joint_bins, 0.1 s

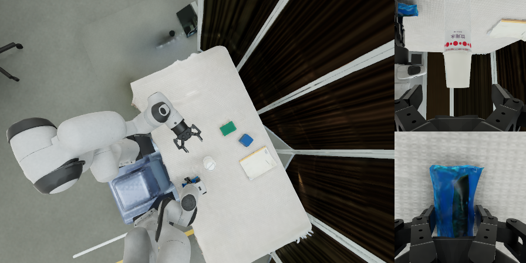R joints -8 8 25 -167 -32 173 -1, 292 -114 20, 0 0 -100, 6 -100 0, 46. L joints 0 -7 10 -155 -83 111 -79, 414 111 230, 25 -91 -34, 97 26 0, 85. Camera 443 136 1147, 2 4 -100, 92 -40 0

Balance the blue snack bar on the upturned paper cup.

121 106 156 126 170 114 81 113 128 128 128 128 128 128 128 255
